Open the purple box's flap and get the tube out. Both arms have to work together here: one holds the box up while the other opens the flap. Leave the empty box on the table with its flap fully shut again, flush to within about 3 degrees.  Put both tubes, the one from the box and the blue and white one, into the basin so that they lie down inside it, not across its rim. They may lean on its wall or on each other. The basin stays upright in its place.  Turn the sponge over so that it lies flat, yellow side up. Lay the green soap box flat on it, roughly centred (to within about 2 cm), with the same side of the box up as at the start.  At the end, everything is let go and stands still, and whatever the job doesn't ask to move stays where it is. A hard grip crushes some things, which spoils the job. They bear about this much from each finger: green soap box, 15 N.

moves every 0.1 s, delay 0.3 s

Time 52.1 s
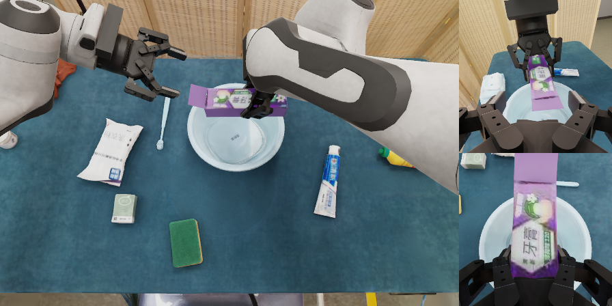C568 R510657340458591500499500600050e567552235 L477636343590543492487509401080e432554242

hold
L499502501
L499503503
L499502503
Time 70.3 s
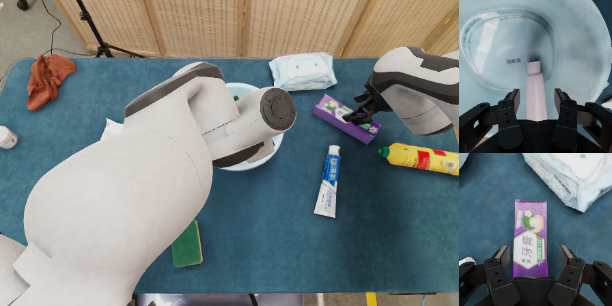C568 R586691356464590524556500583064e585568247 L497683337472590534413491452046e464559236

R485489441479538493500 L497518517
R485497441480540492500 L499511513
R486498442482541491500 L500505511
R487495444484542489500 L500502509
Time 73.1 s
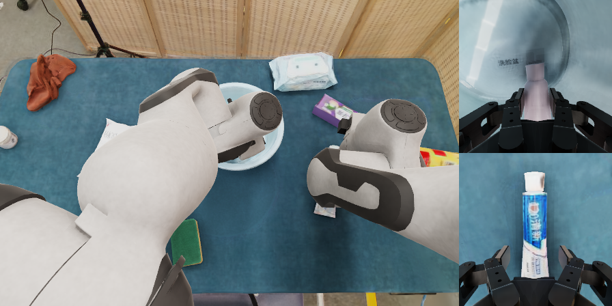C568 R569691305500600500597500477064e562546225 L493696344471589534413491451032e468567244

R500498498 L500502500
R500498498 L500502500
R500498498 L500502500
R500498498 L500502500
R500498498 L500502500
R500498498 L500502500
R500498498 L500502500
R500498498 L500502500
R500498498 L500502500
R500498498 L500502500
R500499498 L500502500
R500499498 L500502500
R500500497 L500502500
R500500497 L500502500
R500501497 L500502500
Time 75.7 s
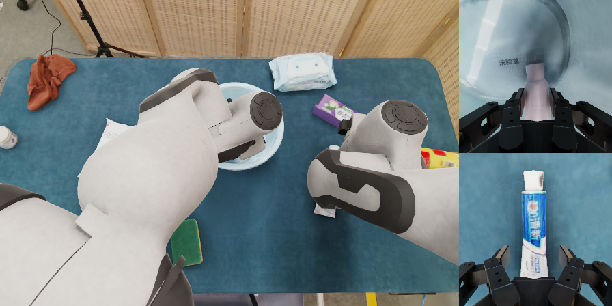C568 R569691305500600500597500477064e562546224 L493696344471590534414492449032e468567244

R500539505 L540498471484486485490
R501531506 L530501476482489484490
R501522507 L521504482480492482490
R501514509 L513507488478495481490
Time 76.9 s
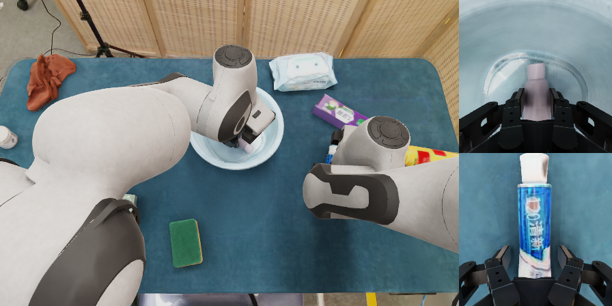C568 R569703304500600500597500477055e564551234 L509699336508600494433500426032e456571254

R501498499500500500471 L509507491496505497490
R501498499500500500471 L509507491496505497490
R501498499 L509507491496505497490
R501498499 L509507491496505497490
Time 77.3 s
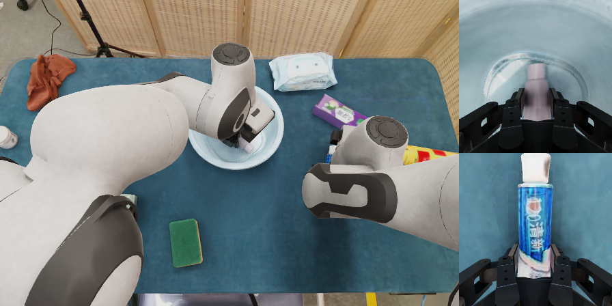C568 R569704304500600500597500477039e565552235 L509700336508599492433500426032e456571255

R501498499 L509507491496505497490
R501498499 L509507491496505497490
R501498499 L509507491496505497490
R501498498 L509507491496505497490
R501498499 L509507491496505496518
R501498498 L509507491496505496518
R501498498 L509507491496505496518
R500498498 L509505491496504496510
R500498498 L508499494498503497500
R499498499 L506492497499502498500
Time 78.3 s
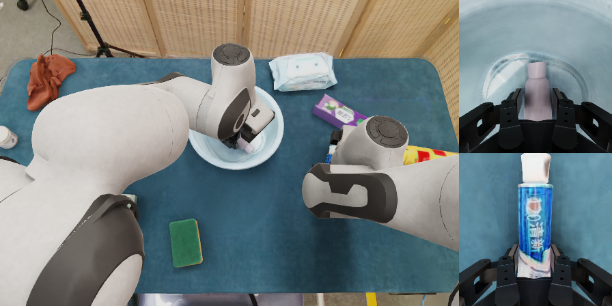C568 R569704304500600500597500477039e565552235 L509700336508599492433500426040e456572255

R500500500 L500500500500500500500
hold
hold
hold
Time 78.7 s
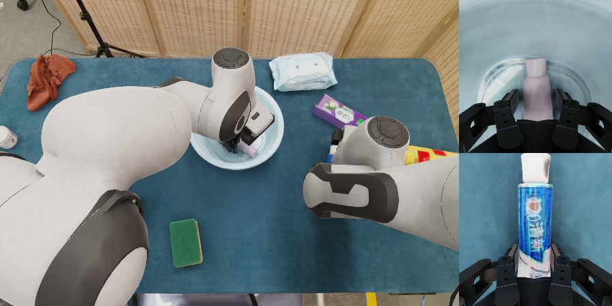C568 R569704304500600500597500476039e565551234 L510704335510599489431499427050e456574257

hold
R500481500 L500482500
R500461500 L500464500
R500440500 L499439499
R498424500 L499416497
R490416502 L491403482498504500535
R483415503500501502490 L484398467497507499535
R461427513499501502490 L470420441495514498534
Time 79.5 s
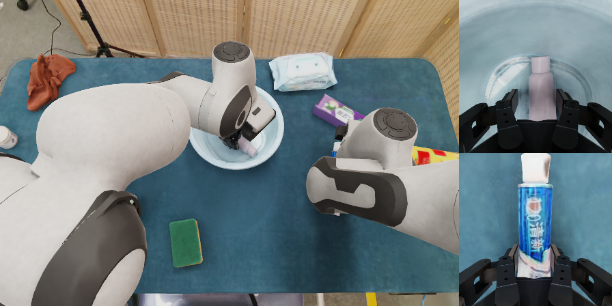C568 R570695305501600499597498477039e563548228 L510698337510599490431499427050e455572255

R443440523497501503490 L457445418494521497521
R420465536495501504490 L446469400492525496509
R405486545493502505490 L440483390492527496500
R398504551492502506490 L438487388492527496500
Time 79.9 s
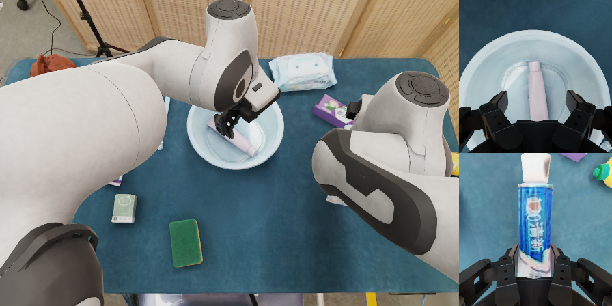C568 R567671306503600498597497477039e557542212 L508674333511599487426499433080e450560246

R396516555490502507490 L438486389493527497500
R401522556490503507490 L442494395494525497500
R406523557489503506490 L446502400495523497500
R418521552490503505490 L455522416496517498500
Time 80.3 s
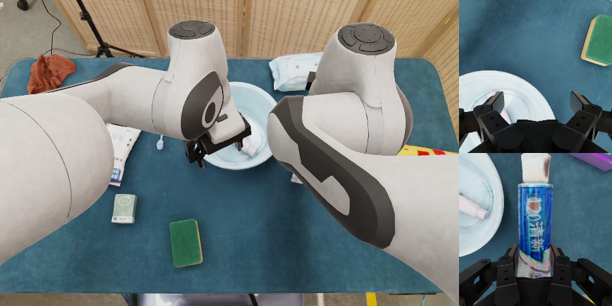C568 R543661315503600495597496477039e553542214 L494670308511596475411498455085e443549231

R428518547492502504490 L462539429498512498500
R443515539494502503490 L472549448500506499500
R454512531495501502490 L478553461501503499500
R469509522496501501490 L484545471
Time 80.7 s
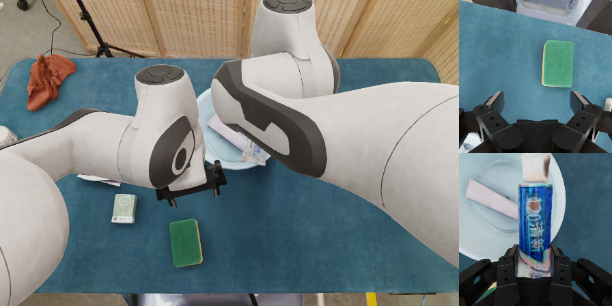C568 R517665327498599487597499476039e552550232 L481673284507594466403499476085e440543217

R480506514497501500490 L489537479
R487505509 L493522485
R490505506 L495510489
R490505505 L496501491
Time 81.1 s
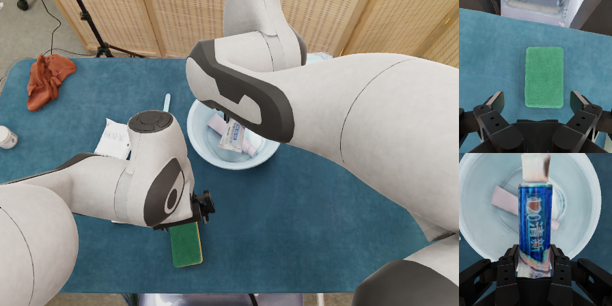C568 R507667334496598483597500476039e549556242 L476687275506594466402499479085e440543218

R490505505 L496497492
R490506504 L496495492
R492505504 L496495492
R495504503 L496495493
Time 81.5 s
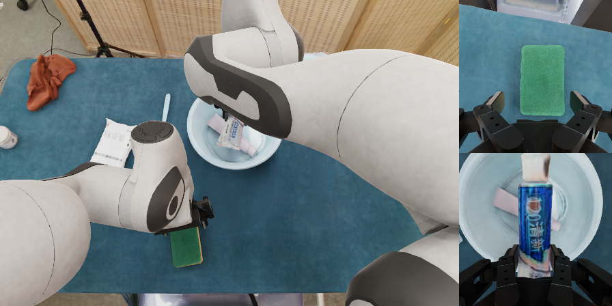C568 R506667335496598482597499476039e549558244 L475694273506594465402499479085e441545223

R499501501 L496495495
R501499500 L497496497
R502497499 L498498499
R502497499
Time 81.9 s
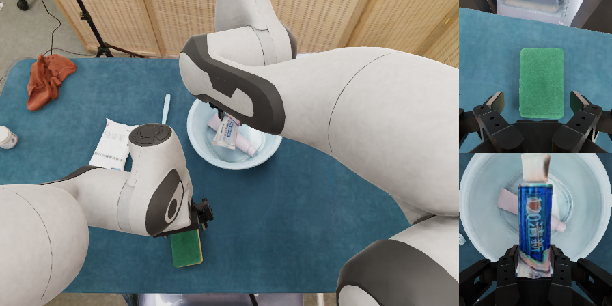C568 R503669336496598481597499475039e548559246 L475693271507594466402500480085e441545222

R502498498
R502498498 L501502501
R502498498 L501502501
R502498498 L501502501
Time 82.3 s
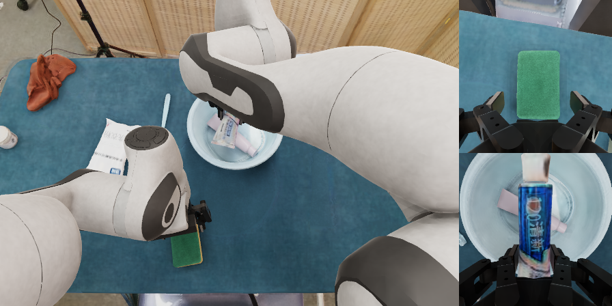C568 R503669336496598481597499475039e548560246 L474692270507594467402500480085e440544219

R502498498 L501502501
R502498498 L501502501
R502498498 L501502501
R501499498 L502502501
R501500498 L502502501
R501501497 L501502501
R501502497 L501502502
R500502497 L501501502
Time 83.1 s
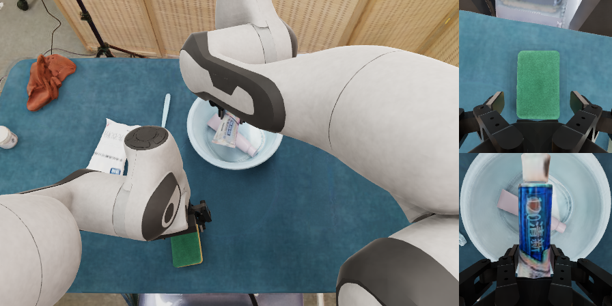C568 R503668337496598481597499475039e548560246 L474692270507594467402500480085e440544219

R500501498 L501500502
L501500502
L501499502
hold
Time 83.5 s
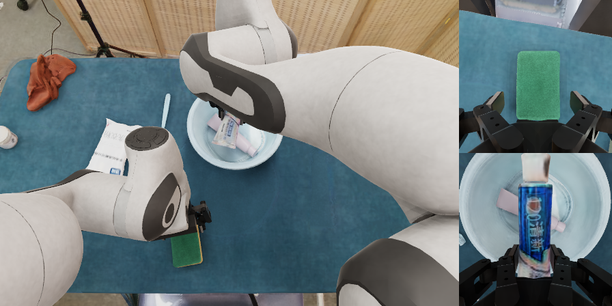C568 R503669336496598481597499475039e548559246 L474693270507594467402500480085e440544220

hold
hold
hold
hold
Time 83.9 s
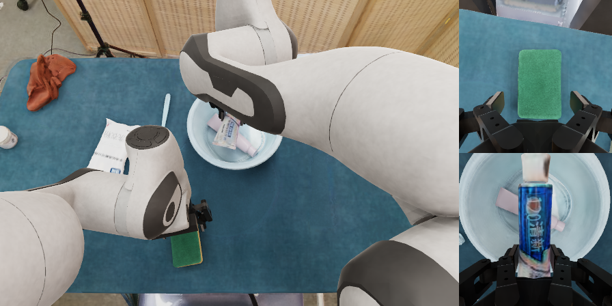C568 R503668336496598481597499475039e548559245 L474692271507594467402500480085e440544220

R500516502
R500531503500500501490
R501544503
R501553504
R501554505
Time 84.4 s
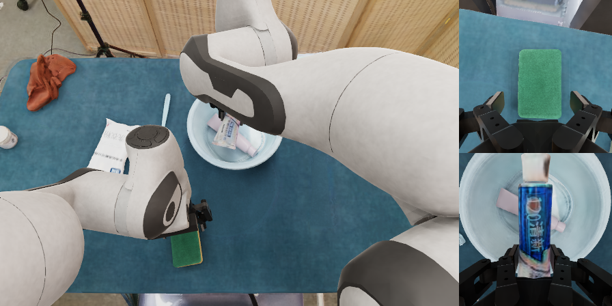C568 R503669336496598482597499475039e548559246 L474692271507594467402500480085e440544220

R500551506
R500542507
R499535507
R499523507
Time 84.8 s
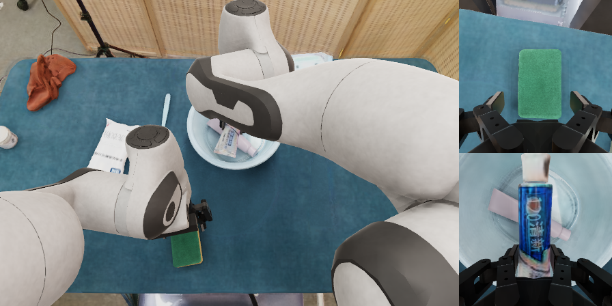C568 R504682335495598482597500475039e549563249 L474692271507594467402500480085e440544220

R499514507
R499508506
R499506506
R498506506
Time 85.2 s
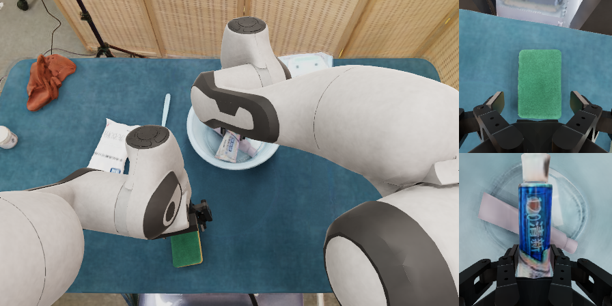C568 R504690335494598481597501475039e549567253 L474692271507594467402500480085e440544220

R498505506
R498504505500500500527
R499502503500500500527
R500500501500500500527
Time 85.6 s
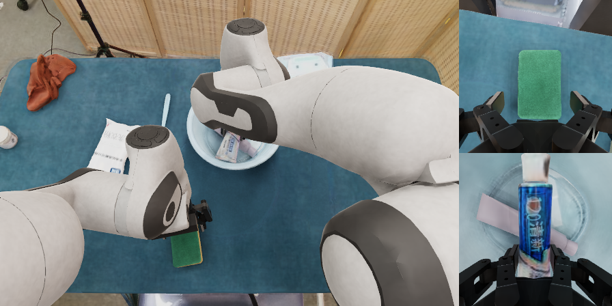C568 R504691336495598482597500475039e548567254 L474692271507594466402500480085e440544220

R501499500500500500520
R501498499500500500508
R501499498
R501499497
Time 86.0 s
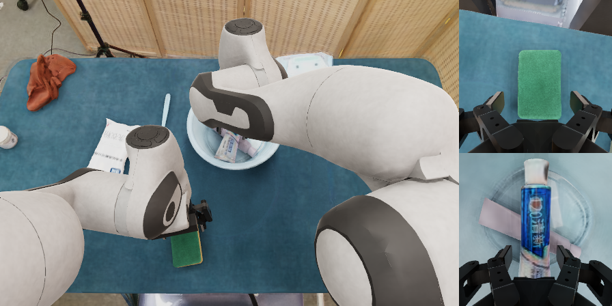C568 R503693337495598482597500475058e548569255 L474692271507594466402500480085e440544220

R501499497
R501499497
R501499497
R501499497
R501499498
R501499498
R501499498
R501499498
R501499498
R501499498
R501499498
R501499498
R501499498
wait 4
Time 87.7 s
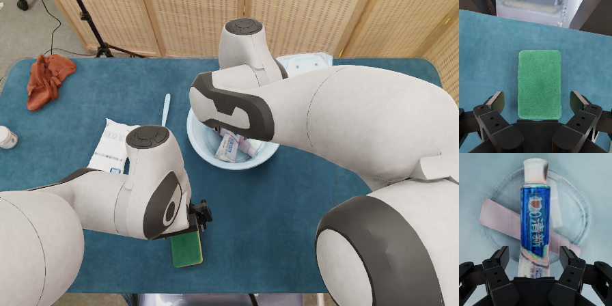C568 R504692337495598481597500475066e548568255 L474692271507594466402500480085e440544220

hold
hold
hold
R499484501 L499512500
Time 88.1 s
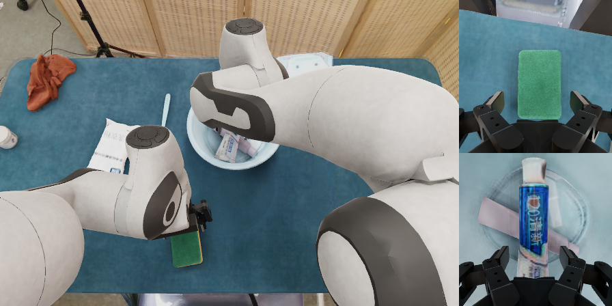C568 R504692336495598482597500475066e548568254 L474692271507594466402500480085e440544220

R499467501 L497523500499501500500
R499446501 L498532500
R499431500 L498540501
R499429500 L499534502
R497433500 L500525503
R495447500498501503500 L501515505
R493461501498501504500 L501508506
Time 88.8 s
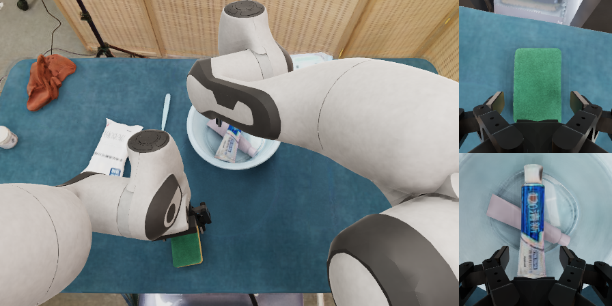C568 R505679337497598483597499476066e549563249 L473698270507594465402499480085e441546225

R492479502498501504500 L500505505
R492491503497501504500 L500503503
R492498503497501504500 L499502500501501500460
R491500503497501504500 L499502499501500500460
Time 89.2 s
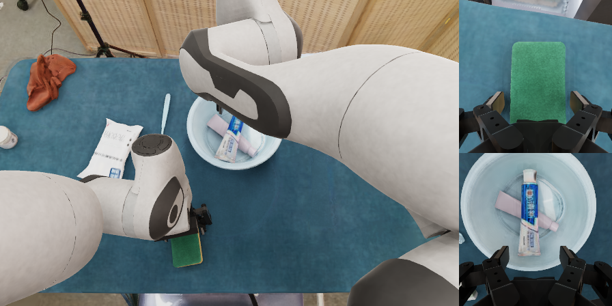C568 R506662336499599484597497476066e549557242 L474702270507593465402500480085e442548230

R491500504497501504500 L499501499500500500460
R491500504497501504500 L499501498500500500463
R492500505498500504500 L499500497500500500474
R494501506499500503500 L499500497500500500473
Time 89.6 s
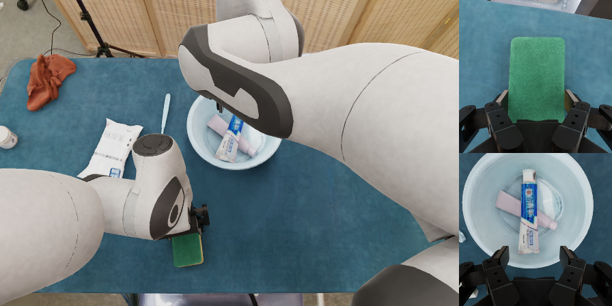C568 R506661336499599484597497476066e549556242 L474703271507594466402500481062e442548230

R496502505 L499500498500500500473
R498502503 L499500498
L499500498
L499500498
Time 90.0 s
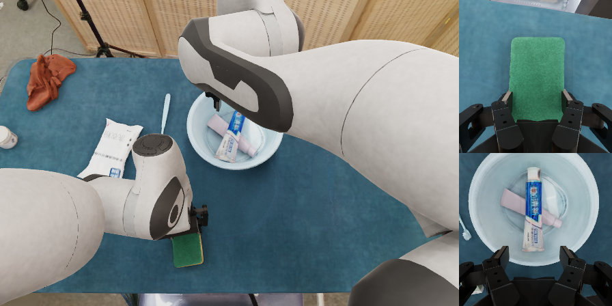C568 R504661336495598482597500475066e549557243 L474703271507594466402500481057e442548230

R500498499
R500498498
R500498498
R500498498
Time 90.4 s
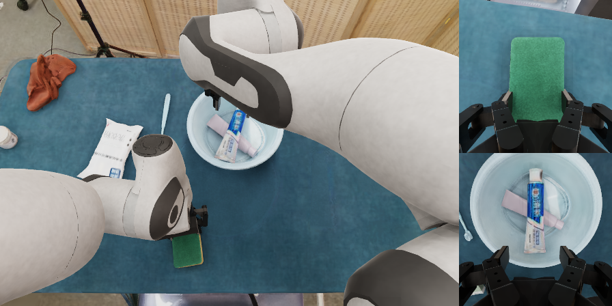C568 R503661337495598482597501475066e549558244 L473703271507594466402500481057e442548230

R500498498
R501498498
R501498498
R501498498
R501499498
R501499498
R502500498
R502500498
R502501498
R502501498
R501501498
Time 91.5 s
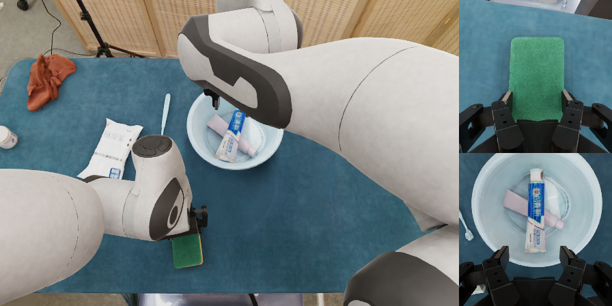C568 R503661337495598482597501475066e549557243 L473703271507594466402500481057e442548230

R501501498
R501501499
hold
hold
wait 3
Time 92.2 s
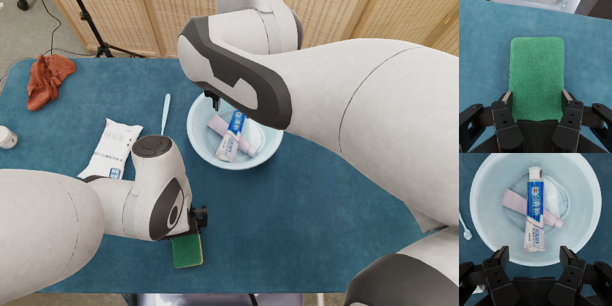C568 R504661336495598481597500475066e549557243 L473703271507594466402500481056e442548230

hold
R510495491500507510519 L501480500
R520490482501514519519 L501460500
R535484472500520528518 L502438500
R548479464499523531506 L502422500
R552476458497524533500 L508414504499495493490
R548476455495524533500 L514412507499490488490
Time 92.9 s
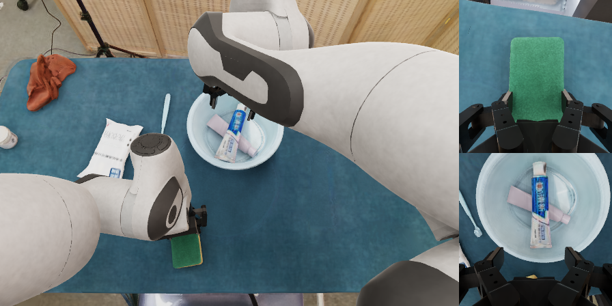C568 R504660335481596482594512467082e551555240 L473699271506594466402500481056e441547226

R542477455492522533500 L523425514497484478490
R537478455490520534500 L529438522496480470490
R536478458488518536500 L533456527493477465490
R536477460486516537500 L534470530491477463490
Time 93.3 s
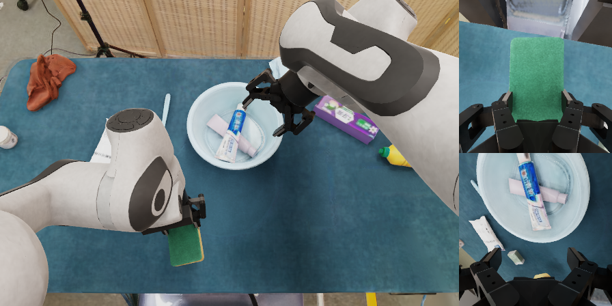C568 R519653325443582488571541443085e559547226 L476677272515593467403507476056e438541208

R537477462484514539500 L535478531488479462490
R538477464483513539500 L537482533486480462490
R532477465482510540500 L539483535483483461490
R527480467481507541500 L539484538482484460490
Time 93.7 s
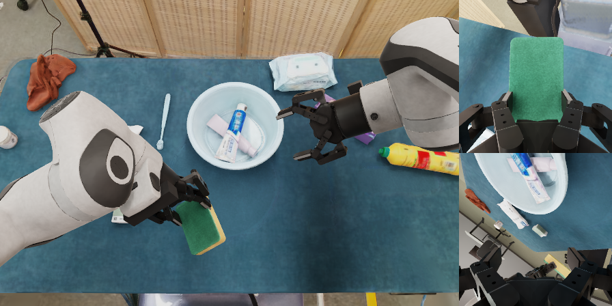C568 R530647314419558493543552426085e562544219 L484663277548583471417533456056e435540201

R499486477485504534500 L538485539480487460490
R474493486488502525500 L537486541480488459490
R460498495493500515500 L536486541479491459490
R454498497496497508500 L535487541479493458490
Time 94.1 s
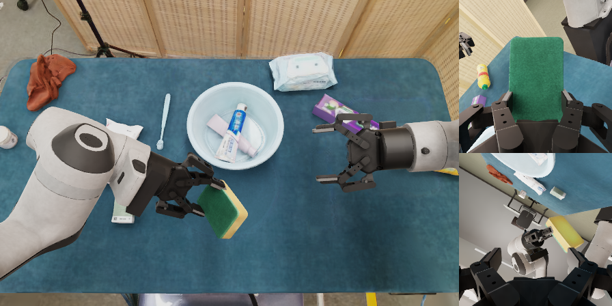C568 R542638300402518499509547412085e570545219 L495656284584549478450555433056e434542213

R466497499498497504500 L532489539479496460490
R481497501 L530491537481498462490
R493498501 L526494531484500468490
R499498501 L522495527487501473490
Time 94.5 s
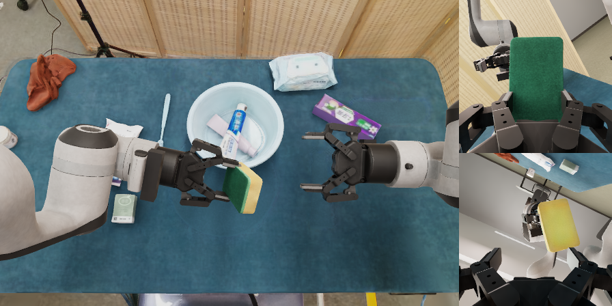C568 R533637297400500501499541409085e573547223 L506650292598507483482554418056e433549232

R500498501 L514497520492501482490
R500498501 L508498515495502489490
R500498501 L503497511498502494490
L501496508499502496490
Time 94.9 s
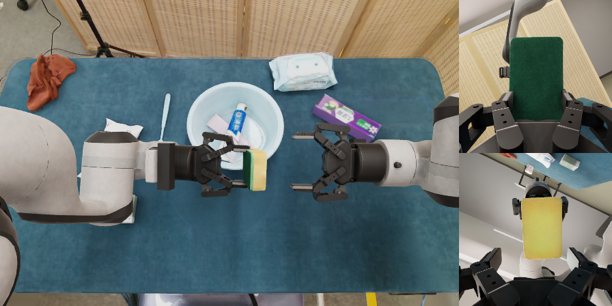C568 R530637297400499500500541409085e572547223 L513648299596476487499543410056e433560249

L501496507499502496490
L502497506498502497490
L502499505498502497490
L502502504498502498490
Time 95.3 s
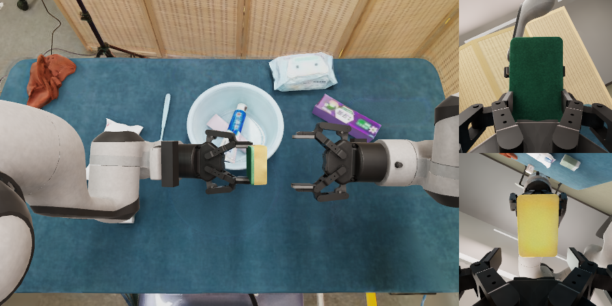C568 R530637297400499500500541409085e572547223 L513648301595471488501542409056e433563252

L502503503
L501503501
hold
hold
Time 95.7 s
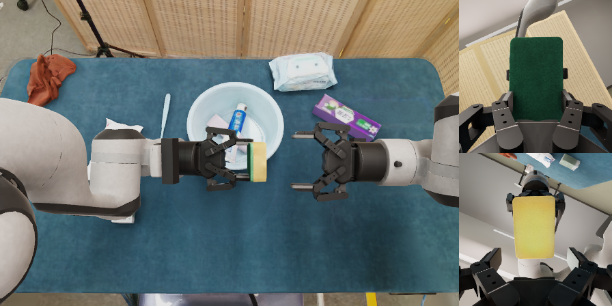C568 R530636297400500500500541409085e572547223 L514647302594469487502542409056e433564253

L500498498
L500498498
L500498498
L500498498
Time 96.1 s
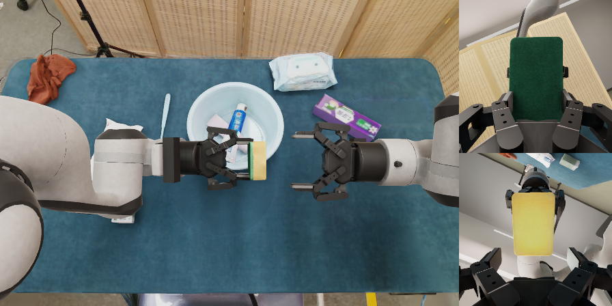C568 R530636297400500500500541409085e572547223 L514648302594468487501541409056e433566255

L500498498
L500498498
L500498498
L500499498
L500500498
L500501497
L499501498
L499502498
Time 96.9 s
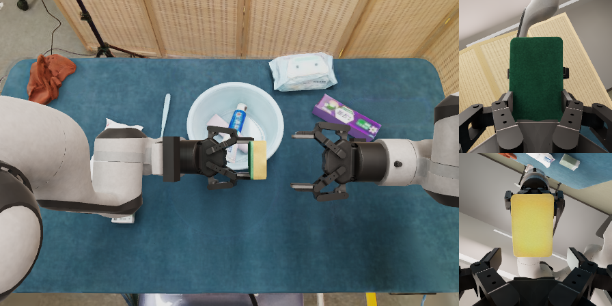C568 R530636297400500500500541409085e572547223 L514647302594468487501541409056e433565255

L499502499
hold
R485500503
R469500504
R458500504
R451501501
R454502497
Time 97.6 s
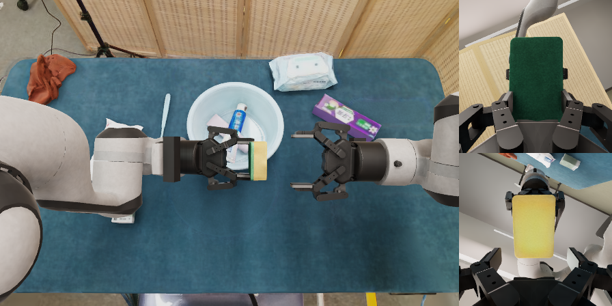C568 R530636297400500500500541409085e572547223 L514647302594468486500541409056e433565254

R460502494
R475501493
R486500493
R493499494 L502499499
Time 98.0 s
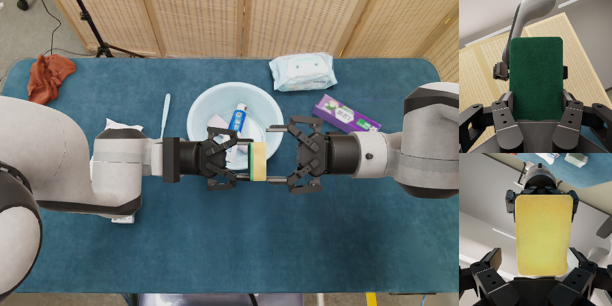C568 R516636300400499498501541409085e568547224 L514647302594468486501541409056e433565254

R497500495 L502500499
R497500496
R497500496
R497500496500501499460
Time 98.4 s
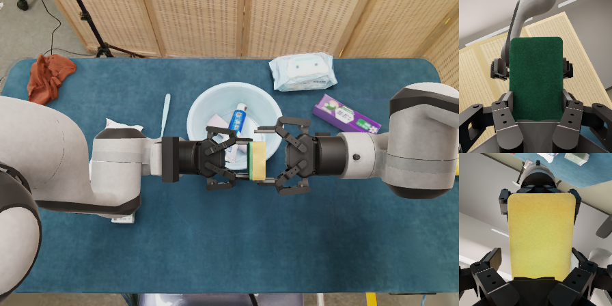C568 R512636300400499498501541409085e567546223 L514647302594468487501541409056e433565254

R497500496500500499460
R498500497500500499460
R499499500501500500461
R499497503501500500474 L502501499
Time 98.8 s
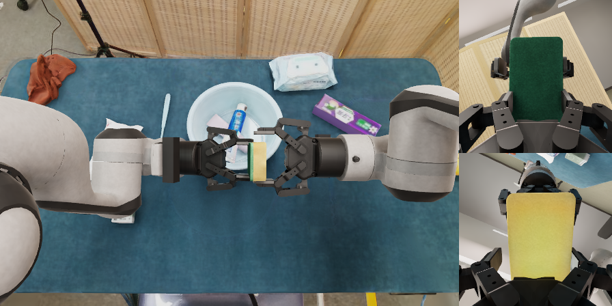C568 R512636299400499499500540409084e566546223 L514647302594469486500541409056e433565254

R499498503501499500473 L502501499
R499498503501499500473 L502502499
R499498503 L502502499
R499498503 L502502499
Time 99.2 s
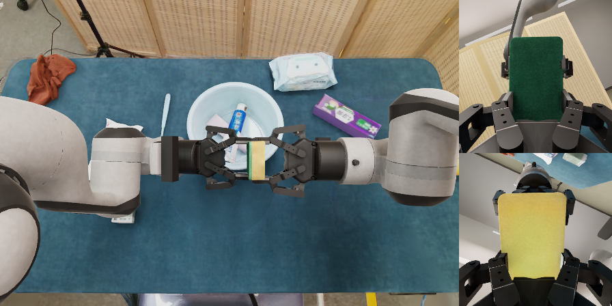C568 R512637298400500500500540408057e565545221 L513647302594469486501541409056e433565254

R499498503 L502502499
R499498503 L502502499
R500498503 L502502498
R500498503 L502502498
R500498503 L502502498
R500498503 L502502498
R500498503 L502502498
R500498503 L502502498
R500498503 L502502498
R500498503 L502502498
R500498503 L502502498500500500528
R500499503 L502502498500500500528
R500499503 L502502498500500500528
R501499502 L501502499500500500520
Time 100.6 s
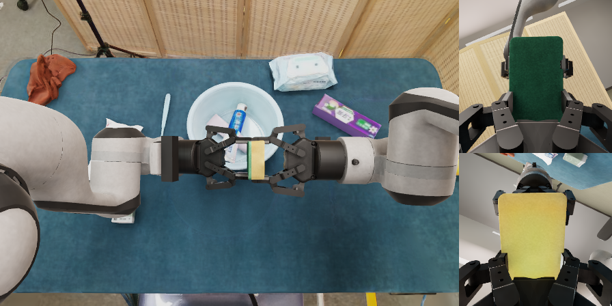C568 R511637298400501500501540408056e565545221 L513647302594469487501541409056e433565254

R502501500 L499501502500499500508
R503502499 L498500503
R503502499 L497500503
R503502499 L497499503
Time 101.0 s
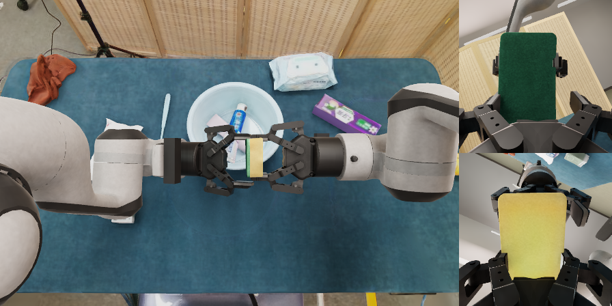C568 R511636299400501499501542409056e565545221 L515647301594469486500540409084e434565254

R503502499 L497499503
R502502499 L498499503
R502502499 L498499503
R501502498 L499499502
R501502498 L482505504500499499460
R500501498 L465511506500500499460
L443517506500500501460
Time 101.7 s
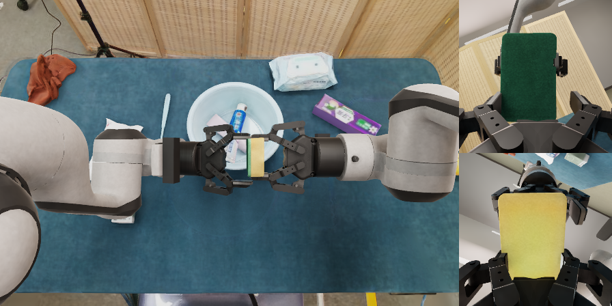C568 R511636299400501499501541409056e565545222 L514648302594469487500540409084e433565254

L427523504499502502460
L413523499497503511462
L407520495495503518474
R480507499498500491490 L405513489492503528488
